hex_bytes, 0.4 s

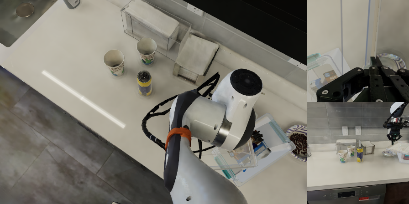R 204 778 199, 2 100 0, -8 1 100, 2. Camera 959, 0 94 33, 100 -1 0

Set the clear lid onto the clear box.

5626E98558027F359AFFF
